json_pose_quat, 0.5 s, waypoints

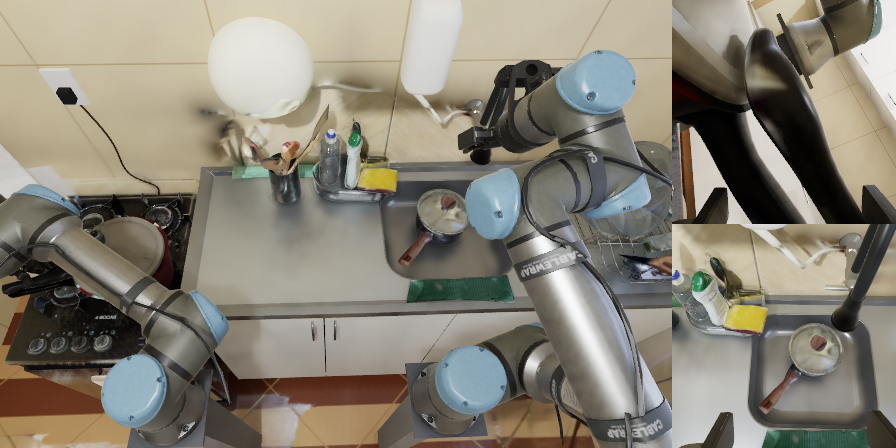R 374 -358 634, 49 2 -87, 3 -100 -1, 88. L 323 720 164, -78 -62 -9, -32 27 91, 87. Camera -162 -42 1219, 54 -3 -84, -3 -100 1
{"right": {"position": [0.374, -0.358, 0.634], "rotation": [0.008, -0.967, -0.015, -0.256], "gripper": 0.088}, "left": {"position": [0.323, 0.720, 0.164], "rotation": [0.657, 0.583, -0.451, -0.157], "gripper": 0.087}}

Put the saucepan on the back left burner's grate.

{"left": {"position": [0.332, 0.727, 0.167], "rotation": [0.588, 0.672, -0.386, -0.231], "gripper": 0.088}}
